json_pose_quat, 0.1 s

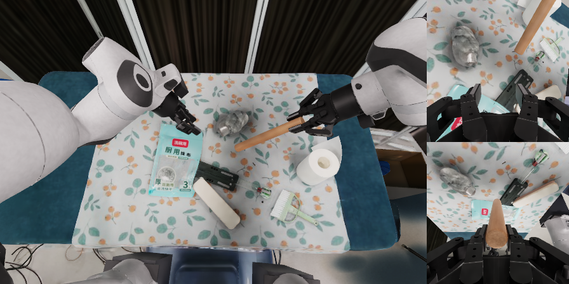R 455 -198 277, -9 68 -73, -99 -12 1, 25. L 467 85 202, -5 -56 -83, -86 -39 32, 49. Camera 150 -3 831, 39 3 -92, 8 -100 0
{"right": {"position": [0.455, -0.198, 0.277], "rotation": [0.241, -0.693, 0.619, 0.281], "gripper": 0.025}, "left": {"position": [0.467, 0.085, 0.202], "rotation": [0.266, 0.824, -0.484, 0.125], "gripper": 0.049}}

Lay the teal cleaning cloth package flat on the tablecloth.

{"right": {"position": [0.433, -0.250, 0.326], "rotation": [0.153, -0.718, 0.658, 0.171], "gripper": 0.000}, "left": {"position": [0.499, 0.155, 0.156], "rotation": [0.351, 0.878, -0.325, 0.035], "gripper": 0.040}}
